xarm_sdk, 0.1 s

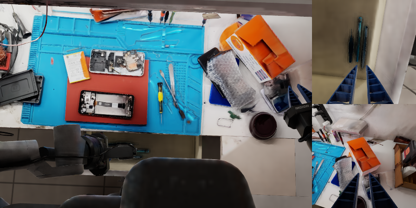R 337 -327 225, 78 19 -60, 25 -97 1, 19. L 170 159 -58, 2 -25 -97, -99 -13 1, 18. Camera 138 7 1120, 17 1 -99, 4 -100 0
right.set_servo_cartesian([337.1, -327.0, 225.3, 179.4, -53.5, 14.7])
right.set_gripper_position(161)
left.set_servo_cartesian([169.8, 158.6, -58.0, 179.4, -14.4, -82.2])
left.set_gripper_position(150)

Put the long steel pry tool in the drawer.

right.set_servo_cartesian([337.0, -327.0, 225.1, 179.4, -53.5, 14.7])
right.set_gripper_position(160)
left.set_servo_cartesian([175.6, 194.8, -27.0, 178.3, -14.7, -76.4])
left.set_gripper_position(154)
